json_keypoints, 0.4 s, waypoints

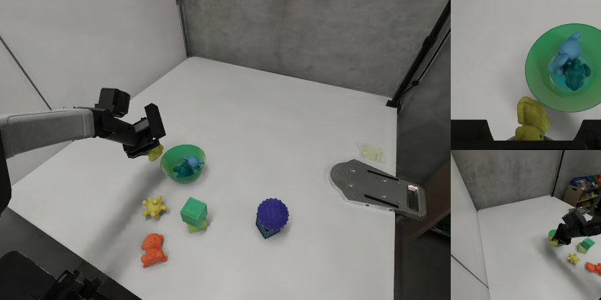R 560 180 147, 60 -4 -80, -61 -67 -43, 33. Camera 224 -302 668, 61 33 -72, 45 -89 -3
{"arm": {"points": [487.3, 185.4, 242.3, 576.0, 197.8, 158.1, 543.8, 162.6, 135.5]}}

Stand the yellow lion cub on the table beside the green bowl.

{"arm": {"points": [472.3, 222.8, 220.0, 532.1, 236.7, 114.7, 499.7, 212.2, 101.7]}}
